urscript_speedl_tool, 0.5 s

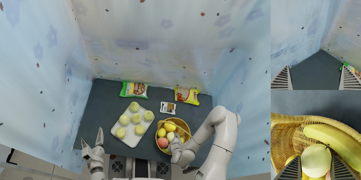R 278 1325 344, 7 83 56, -48 52 -71, 73. L -251 1138 320, -27 37 89, 85 -34 40, 119. Camera 1374, 1 87 48, 100 -1 0

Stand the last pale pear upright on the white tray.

speedl(in_tool([0.008, -0.010, -0.038, -0.02, 0.04, 0.10]), a=5) # right
rq_move(123) # right
speedl(in_tool([0.000, 0.000, 0.000, 0.00, 0.00, 0.00]), a=5) # left
rq_move(2) # left
